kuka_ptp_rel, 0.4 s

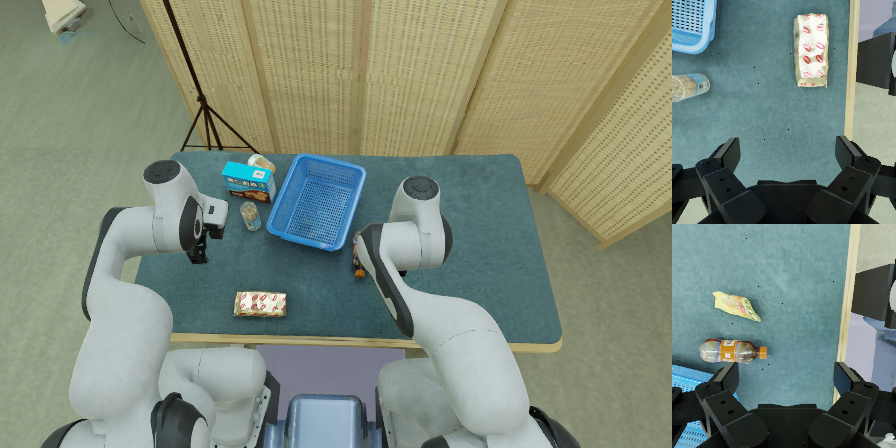R joints 5 -41 7 -156 5 116 52, 321 -179 299, 0 1 -100, -100 -2 0, 85. L joints 4 -41 6 -153 5 113 53, 326 318 320, 1 1 -100, -100 1 -1, 85. Camera -120 -33 1264, 48 2 -88, 4 -100 0

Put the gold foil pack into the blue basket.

R: PTP_REL {A1 6.92, A2 6.64, A3 10.85, A4 -0.57, A5 6.66, A6 8.02, A7 11.36}
L: PTP_REL {A1 4.87, A2 6.55, A3 10.07, A4 5.60, A5 4.84, A6 1.28, A7 11.54}
